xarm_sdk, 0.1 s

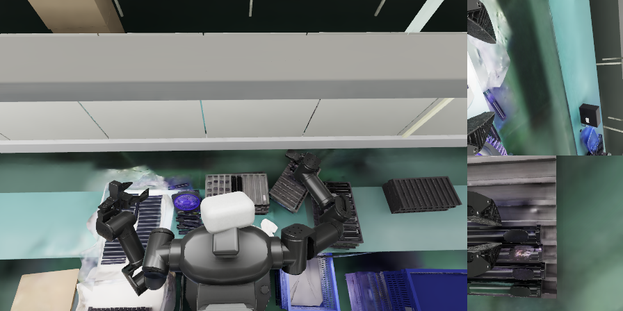R 497 -449 85, 18 -8 -98, 77 -60 19, 25. L 376 442 245, 75 -31 -58, -37 -93 1, 92. Camera -91 -12 1440, 47 -2 -88, -2 -100 1
right.set_servo_cartesian([496.6, -448.8, 85.4, 169.0, -2.4, 52.6])
right.set_gripper_position(232)
left.set_servo_cartesian([376.3, 441.6, 245.2, 178.6, -54.5, -20.8])
left.set_gripper_position(850)

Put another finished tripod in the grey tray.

right.set_servo_cartesian([497.9, -449.3, 133.8, 168.7, -2.1, 53.8])
right.set_gripper_position(127)
